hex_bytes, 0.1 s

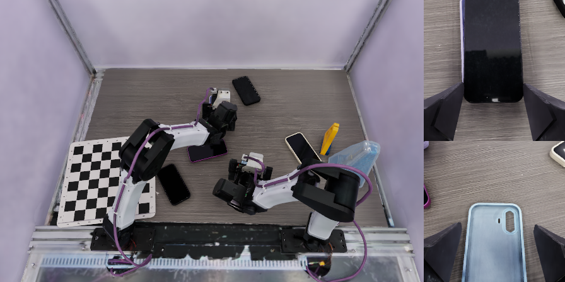R 118 911 415, 27 27 93, 96 -3 -27, 89. L 5 915 628, 5 54 84, 100 3 -8, 71. Camera 956, -2 87 50, 100 2 0

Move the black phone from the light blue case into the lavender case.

8A780D7EA8157F08020008028008068077F57F861D
